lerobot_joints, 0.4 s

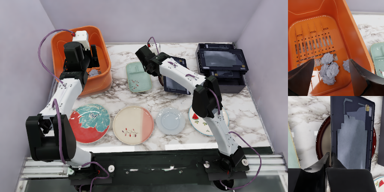R joints 38 139 126 -52 43 22, 478 -51 98, 67 -33 -67, -5 -91 41, 6. L joints 0 89 66 3 0 -1, 477 312 225, 94 2 -35, 2 -100 1, 65. Camera -102 76 851, 49 -2 -87, -4 -100 0
{"right_j1.pos": 38.5, "right_j2.pos": 138.6, "right_j3.pos": 126.3, "right_j4.pos": -51.8, "right_j5.pos": 42.8, "right_j6.pos": 21.7, "right_grip.pos": 7, "left_j1.pos": -0.2, "left_j2.pos": 88.5, "left_j3.pos": 65.7, "left_j4.pos": 3.0, "left_j5.pos": -0.1, "left_j6.pos": -1.0, "left_grip.pos": 74}

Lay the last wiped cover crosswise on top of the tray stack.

{"right_j1.pos": 38.4, "right_j2.pos": 137.9, "right_j3.pos": 126.2, "right_j4.pos": -51.6, "right_j5.pos": 44.2, "right_j6.pos": 20.7, "right_grip.pos": 0, "left_j1.pos": -0.2, "left_j2.pos": 88.5, "left_j3.pos": 65.7, "left_j4.pos": 3.0, "left_j5.pos": -0.1, "left_j6.pos": -1.0, "left_grip.pos": 74}
